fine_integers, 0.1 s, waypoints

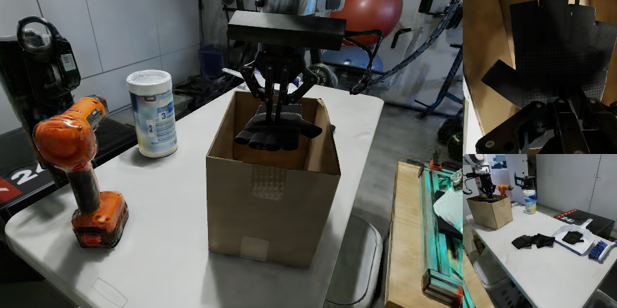R 455 315 219, 0 -1 -100, 98 19 -1, 13. Camera 305 753 434, 39 -73 -56, -87 -49 3
45506,31475,21877,19977,24211,-162,1272

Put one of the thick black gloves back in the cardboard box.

46377,31967,13877,19299,24723,127,0
